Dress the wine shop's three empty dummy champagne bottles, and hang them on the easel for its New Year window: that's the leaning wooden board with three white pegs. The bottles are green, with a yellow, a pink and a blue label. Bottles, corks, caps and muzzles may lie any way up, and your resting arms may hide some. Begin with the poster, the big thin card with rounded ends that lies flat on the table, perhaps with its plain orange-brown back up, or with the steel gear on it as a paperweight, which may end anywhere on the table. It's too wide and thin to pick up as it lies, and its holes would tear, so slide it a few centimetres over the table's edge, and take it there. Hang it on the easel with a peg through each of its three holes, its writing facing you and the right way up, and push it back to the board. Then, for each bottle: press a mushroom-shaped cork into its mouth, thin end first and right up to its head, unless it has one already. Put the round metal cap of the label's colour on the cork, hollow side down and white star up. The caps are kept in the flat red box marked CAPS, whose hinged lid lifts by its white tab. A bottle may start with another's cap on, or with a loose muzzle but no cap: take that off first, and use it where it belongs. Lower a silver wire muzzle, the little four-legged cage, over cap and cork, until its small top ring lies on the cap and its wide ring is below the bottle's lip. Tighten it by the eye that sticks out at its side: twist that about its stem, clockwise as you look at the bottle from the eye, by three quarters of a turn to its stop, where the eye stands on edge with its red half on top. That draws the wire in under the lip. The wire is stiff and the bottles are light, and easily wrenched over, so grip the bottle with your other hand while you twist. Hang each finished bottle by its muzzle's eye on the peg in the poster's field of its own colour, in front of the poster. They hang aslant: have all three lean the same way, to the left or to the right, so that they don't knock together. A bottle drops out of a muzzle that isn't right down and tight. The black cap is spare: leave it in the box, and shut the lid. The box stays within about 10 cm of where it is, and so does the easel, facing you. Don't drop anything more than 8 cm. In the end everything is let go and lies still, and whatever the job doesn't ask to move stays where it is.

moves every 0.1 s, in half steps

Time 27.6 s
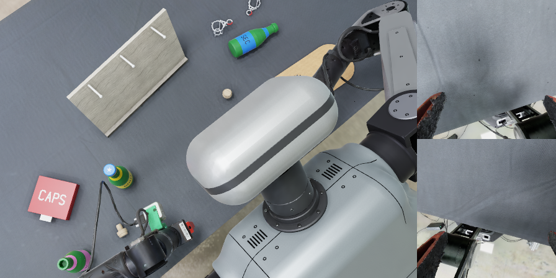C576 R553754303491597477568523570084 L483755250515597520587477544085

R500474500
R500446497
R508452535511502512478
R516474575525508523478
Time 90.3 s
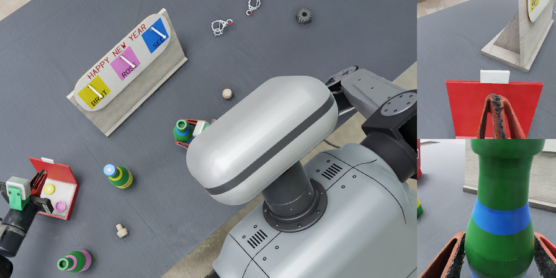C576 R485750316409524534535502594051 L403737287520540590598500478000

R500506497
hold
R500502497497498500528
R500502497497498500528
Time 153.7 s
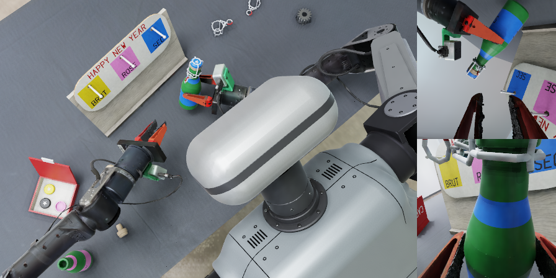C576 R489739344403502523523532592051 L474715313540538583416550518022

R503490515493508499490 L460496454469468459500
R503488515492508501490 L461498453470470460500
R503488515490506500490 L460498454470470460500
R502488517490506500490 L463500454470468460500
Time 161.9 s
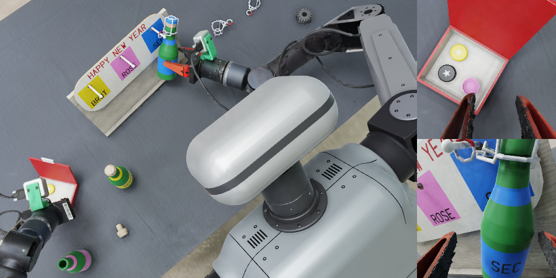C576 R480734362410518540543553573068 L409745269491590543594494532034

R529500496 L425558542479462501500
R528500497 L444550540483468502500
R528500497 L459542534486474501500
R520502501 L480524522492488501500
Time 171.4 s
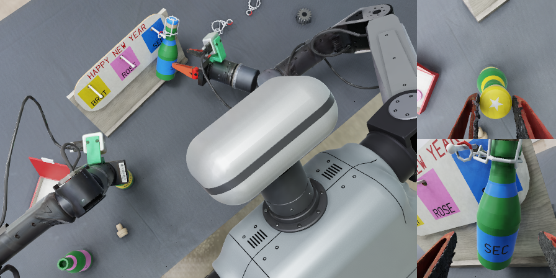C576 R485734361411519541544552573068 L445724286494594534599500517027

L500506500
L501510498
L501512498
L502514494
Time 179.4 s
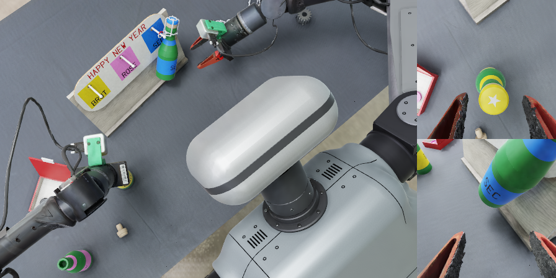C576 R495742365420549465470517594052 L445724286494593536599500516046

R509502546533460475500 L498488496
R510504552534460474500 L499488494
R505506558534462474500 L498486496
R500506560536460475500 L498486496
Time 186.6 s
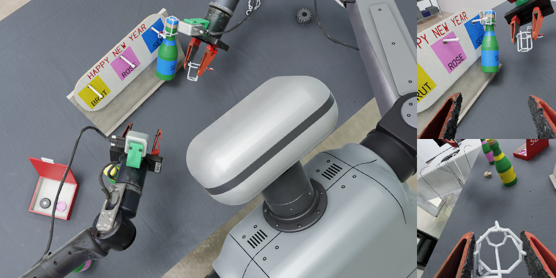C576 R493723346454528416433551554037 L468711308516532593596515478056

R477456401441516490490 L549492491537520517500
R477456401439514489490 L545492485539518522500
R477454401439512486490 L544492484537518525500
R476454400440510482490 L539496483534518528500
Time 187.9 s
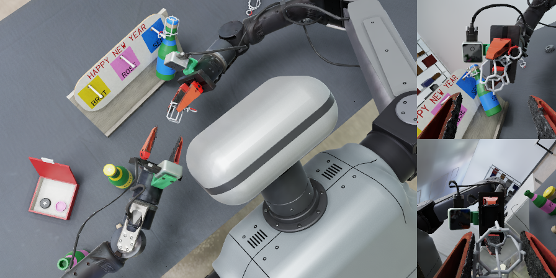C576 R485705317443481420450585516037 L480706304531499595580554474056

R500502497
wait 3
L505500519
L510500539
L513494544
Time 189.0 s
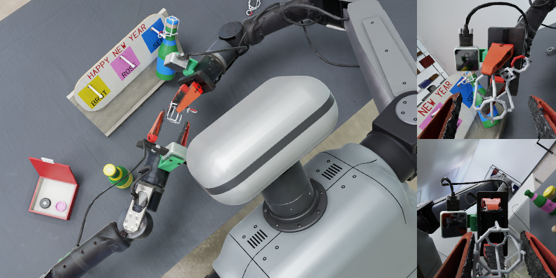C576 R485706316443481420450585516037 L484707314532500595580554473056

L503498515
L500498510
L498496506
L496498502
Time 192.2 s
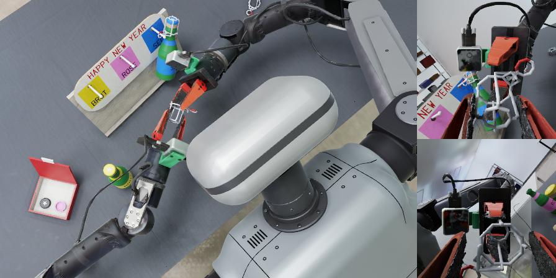C576 R487706318444480420449585514051 L484707315531499595580554474034

R527512543
R527512543
R517508530
R507504516
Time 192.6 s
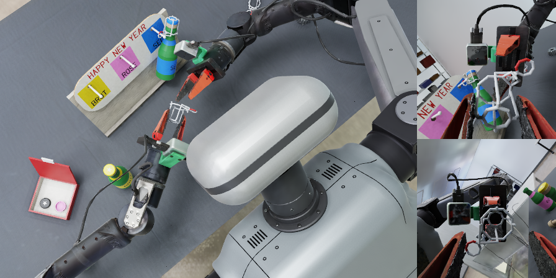C576 R490707324443480420450585515051 L484707315531499595580554474034

R503502505
R503502503
R503500503
R503502503
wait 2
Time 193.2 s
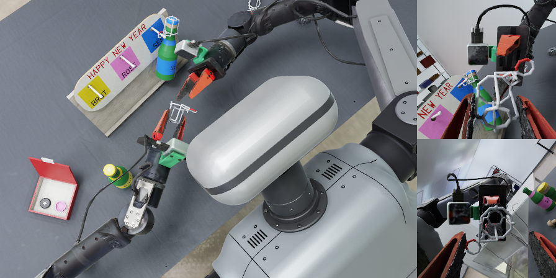C576 R490707324443480420450585515051 L484707315531499595580554474034

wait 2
L489498486489502517490
L477496471478504531490
L466484459474508538490
L460484457472510544490
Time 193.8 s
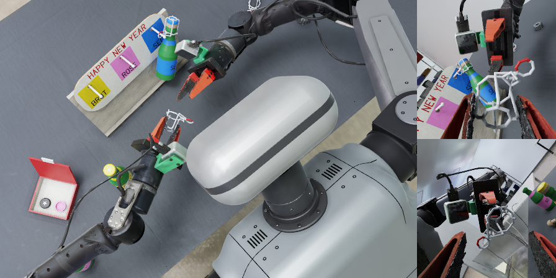C576 R491707325443481420450585515051 L480707309534523591564565460034

L457484455472512547490
L457484455472514550490
L457486457472516550490
L459486459472518550490
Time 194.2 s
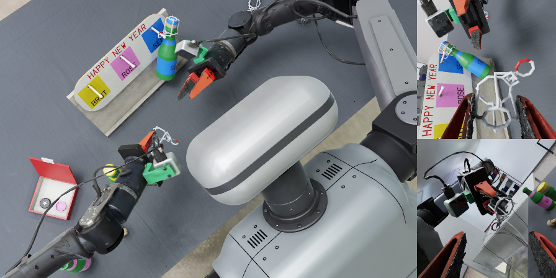C576 R491707325443481420450585515051 L473707300531554579533571438034

L459488462472522547490
L461490463471526546490
L457494467470526543490
L456496472470528543490
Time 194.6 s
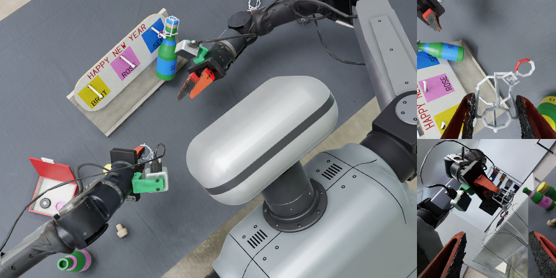C576 R491707325443481420450585515051 L464707291523579558496560420034

L459498477468532539490
L460502480467534535490
L457506486466536532490
L458512489463538529490
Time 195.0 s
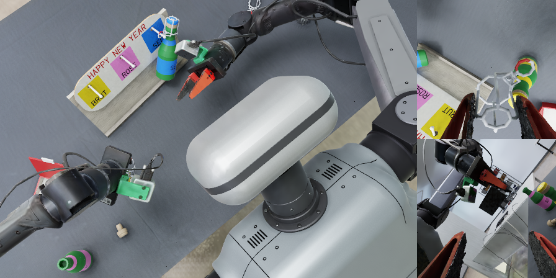C576 R491707325443481420450585515051 L457708286514593534466537414034

L456518497464540525490
L456524503465542523490
L457532509468538520490
L465540515472536516490
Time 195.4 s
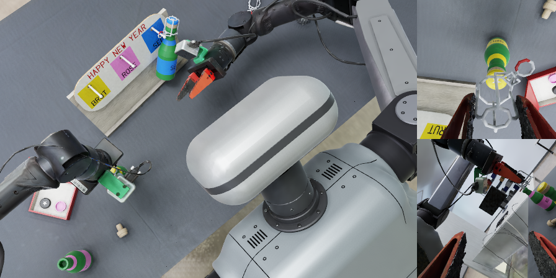C576 R491707325443481420450585515051 L445713286500600506434505425034

L483526512484520507490
L501510506494504501490
hold
hold
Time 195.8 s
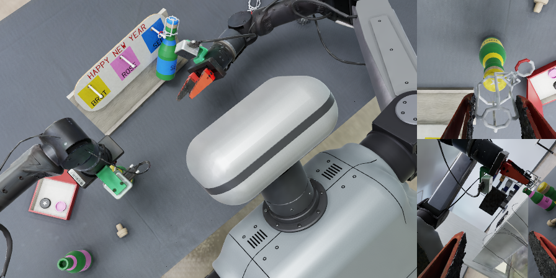C576 R491707325443481420450585515051 L445716287499600501430500429034

hold
L497508500
L496514502
L497514500
L498512499
L498508499
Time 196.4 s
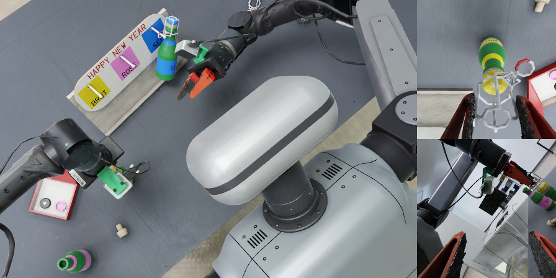C576 R491707325443481420450585515051 L444718287499600501430500429034

L500504500
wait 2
L499502502
L497502503
L499506502
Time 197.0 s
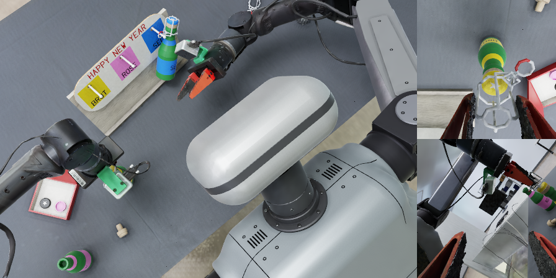C576 R491707325443481420450585515051 L444718287499600501430500429034

L499508502
L500512500
L500514500
L501522498
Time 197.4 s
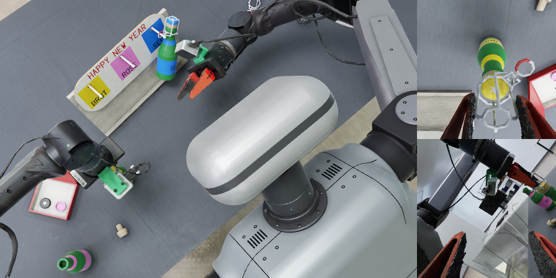C576 R491707325443481420450585515051 L444721287499600501430500428034

L501526498
L503530500
L502528501
L503528500
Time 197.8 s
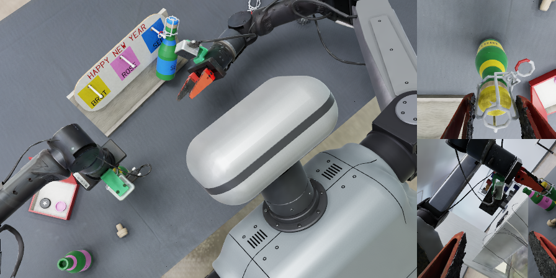C576 R491707325443481420450585515051 L444726287499600501430499428034

L503528500
L503518500
L502508501
L500504500
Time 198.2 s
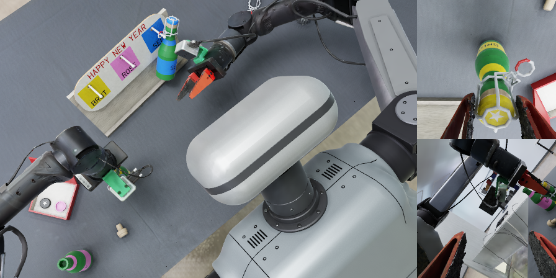C576 R491707325443481420450585515051 L444728287499600501430500428034

L500504500
L500504500
L500504500
L500504500
L500504500
hold
L500504500
L500504500
L500504500
L500504500
L500504500500500500523
L500504500500500500523
L501504498500500500519
L500496500
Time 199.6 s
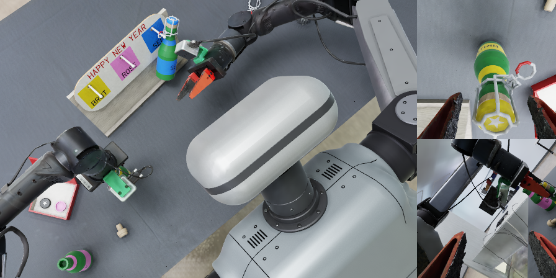C576 R491707325443481420450585515051 L444730287499600500430500428056

L500494500
hold
hold
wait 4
R495508493506504502527 L500490500
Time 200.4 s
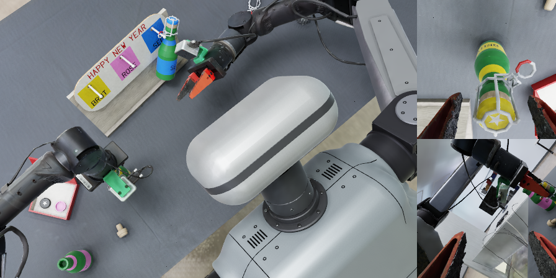C576 R490708325442481421450585516058 L444729287499600501430500429056

R490514487509508505527 L500480500
R484524479515510507514 L500460500
R480530474518512507500 L500444500
R477534465521514509500 L498444496507480495500
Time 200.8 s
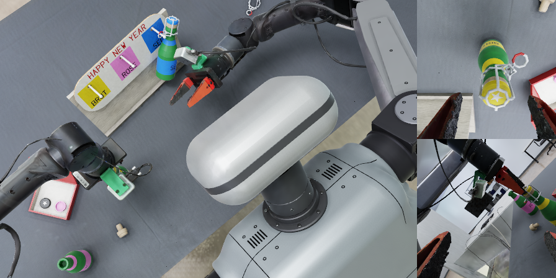C576 R487713322436487424448580531078 L445721287500600502432501427056

R476538460524514509500 L496450489516460490500
R474540456524514509500 L494464479520450485500
R473536454525512510500 L493472474518446481500
R473536454524512509500 L496484473518444478500
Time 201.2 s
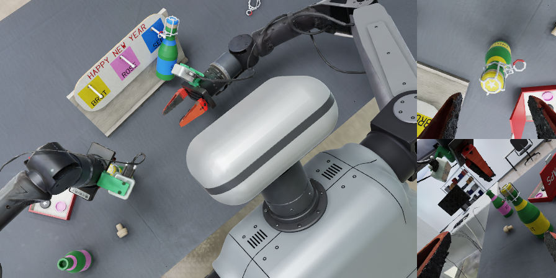C576 R482721315428497430447568551078 L445714284509598516463518409056

R473536457522512510500 L497490472516444477500
R474536456524512509500 L498498470515444476500
R474536453525514507500 L498504470516444474500
R472532452525512510500 L501510467513446472500
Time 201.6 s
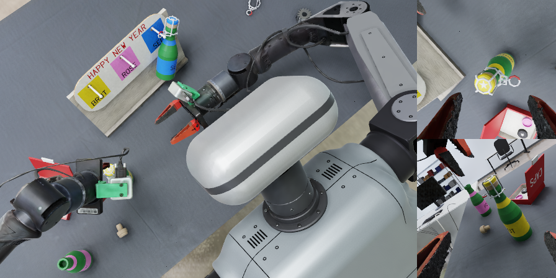C576 R476729309421506439450552569078 L446713279517593532505531405056

R474534453524510509500 L501512464511446470500
R473532454525512507500 L499514466511446470500
R471530453528516507500 L501516464510446469500
R474528453526514506500 L500518462508446468500
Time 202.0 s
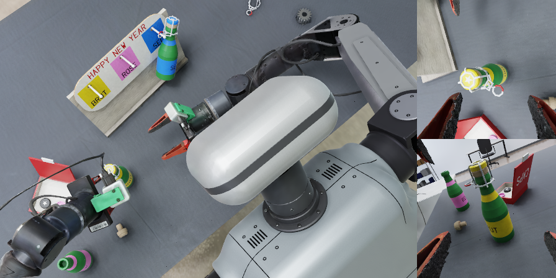C576 R471736304415513449455534583078 L447715274521587545543533416056

R475526451520510504500 L502518460508446468500
R473524457520510504500 L501516457505446468500
R474522459522510505500 L501516454505448465500
R474518459525510505500 L501516454503450464500
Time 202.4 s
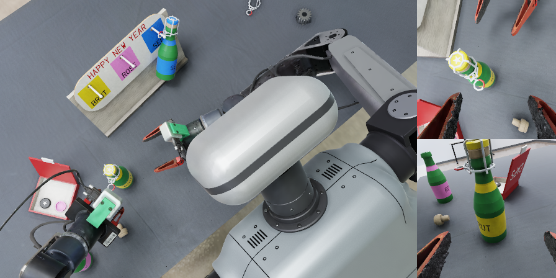C576 R466743298410520461463515592078 L448718267522577560581520445056

R475516461523512503500 L499518453502448463500
R478510464516510503500 L500516456501454467500
R481508466513506503500 L501514457501462470500
R489502478507502501500 L499510473498478483500
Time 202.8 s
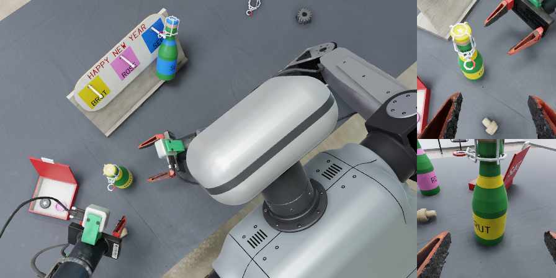C576 R463746294408523469469502595078 L449720259519571568596501472056

R493498487 L499508486497494495500
R495498496
R497498497
R498496496
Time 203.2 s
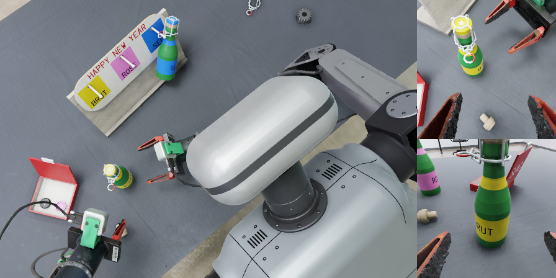C576 R462746293408523470469501595078 L448721258519571568596500473056

R497498497
hold
hold
hold
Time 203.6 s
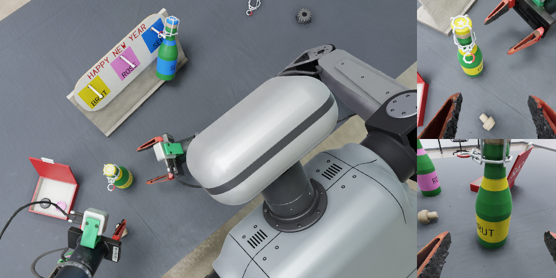C576 R462746292408523469469501595078 L449721258519571567596499473056

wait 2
R481504495
R462508487
R448508478
R445504476
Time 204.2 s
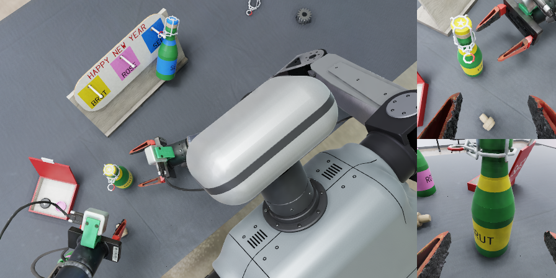C576 R456748291408524470470501595078 L449721258519571567596499473056

R446502477
R448502478
R455502482
R461500481500498503500
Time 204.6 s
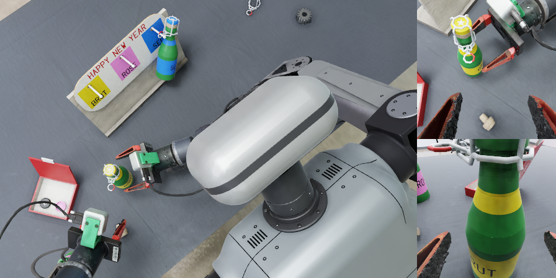C576 R448750288408524470470501595078 L449721258519571567596499473056

R470498486
R476498488
R487496494
R494496498
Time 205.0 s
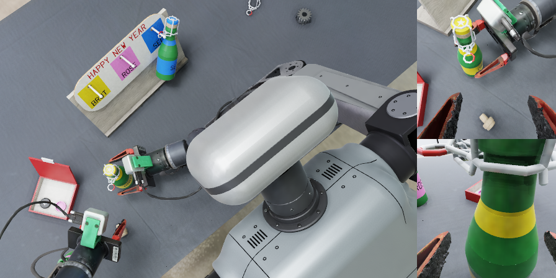C576 R443751286408524470469501595078 L449721258519571567596499473056

R497498500500498503460
R499498502499500502460
R499498502500500500460
R500498500502500501460
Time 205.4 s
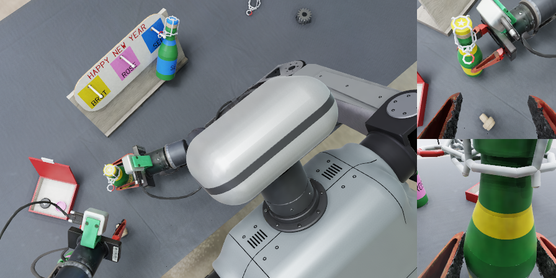C576 R443751286408523469469502595051 L449721258519571567596499473056

R499498502502500501460
R499498502500500500460
hold
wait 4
R500484500 L490492522507486488466
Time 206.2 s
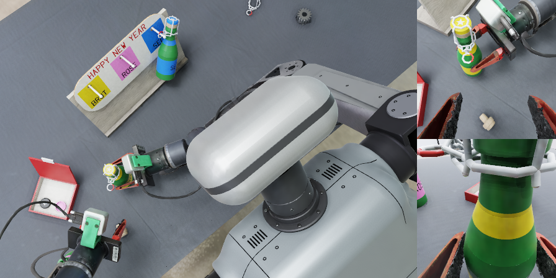C576 R443750287407523470470501595051 L448720259519570568597497475050

R500470500 L477484544515474476466
R517462495505492507490 L471480561521472468480
R534464497510488510490 L469478570523472462500
R560464502506484508490 L473478571521476458500
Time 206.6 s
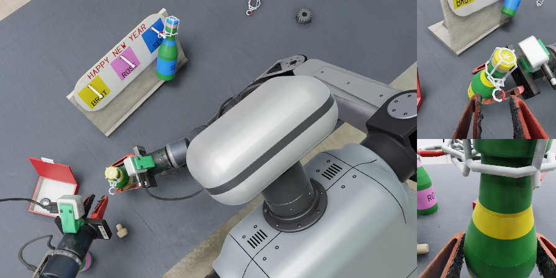C576 R447743284408520465464496593051 L443716271519555581596474495023

R575466515507482503490 L480478569521480455500
R572456538507492498490 L487478567518484453500
R562450560505504491490 L495482563515488450500
R552446573506520489490 L505482561515494443500
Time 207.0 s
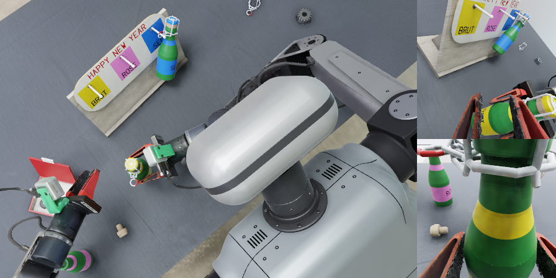C576 R459734290410525463461495592051 L440711284525536590580440501023

R546446576505530491490 L513486560517502441500
R531456569504540495490 L520492552508508439500
R515464567506546499490 L527494546504516447500
R506478556502548501490 L531494541502522447500
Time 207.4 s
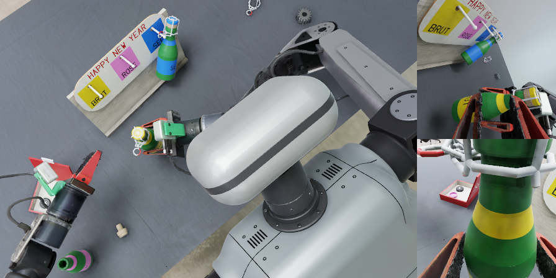C576 R464727307405530494492493599051 L444708293540516590547412495023

R500484544498546506490 L535496539499524448500
R497492536494544508490 L538496533494524451500
R496500530488544508490 L538500529489526453500
R497506526490540510490 L535500523489526460500
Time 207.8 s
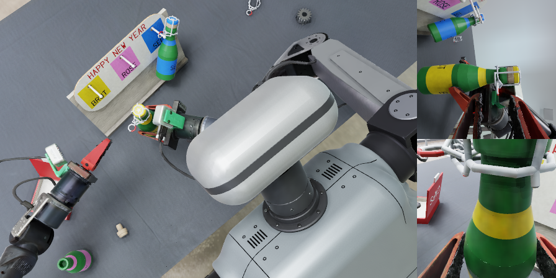C576 R464725318406525525525497597051 L450707299558503581511401496023

R496508520490534510490 L531500522488526467500
R497508503493518505490 L518498512493516484500
R498504493 L508498506
R501500493
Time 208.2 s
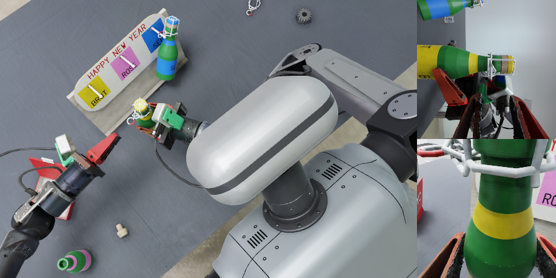C576 R464727320410524535537501593051 L454707301566500576499400501023

R501498496
hold
hold
hold
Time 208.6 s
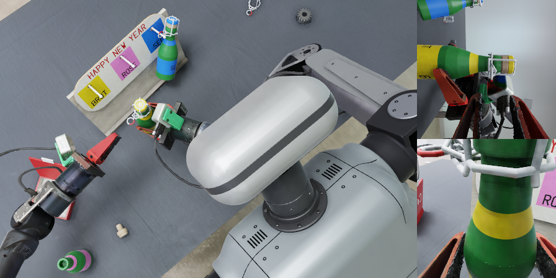C576 R464726320409523535537501593051 L454707301566500575499400500023

hold
hold
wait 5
L510502513
L520504526500502500500
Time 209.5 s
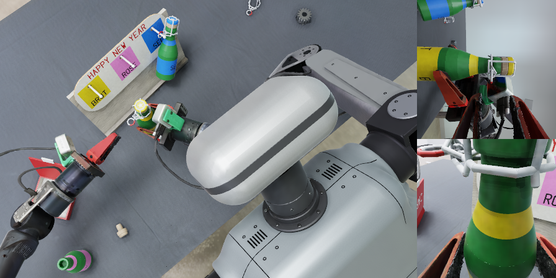C576 R464727319409523535537501593051 L454707301566500575499400501023

L526504534
L529502534502504501500
L524500527
L519500524
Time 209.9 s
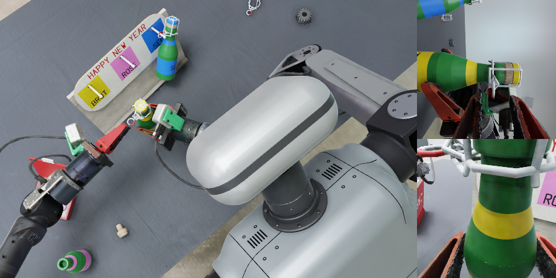C576 R464726319409523535537501593051 L458708307567500574500400500023

L516500518
L513500516
L511498512
L510498510
